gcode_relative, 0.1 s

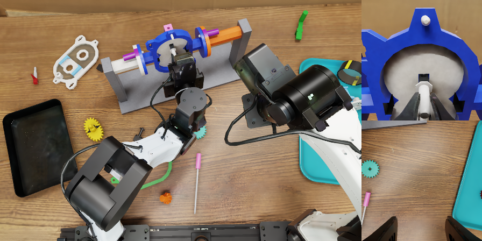R 265 -127 299, 34 -9 -94, 13 -98 14, 44. L 440 64 221, 97 24 -3, 24 -97 -1, 10. Camera 30 42 908, 33 2 -94, -2 -100 -2

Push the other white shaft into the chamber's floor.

T1 G91 G1 X0.0 Y0.0 Z0.0 A0.0 B0.0 C0.0 S43.5
T2 G91 G1 X1.5 Y0.1 Z-0.1 A0.4 B0.1 C0.2 S0.0
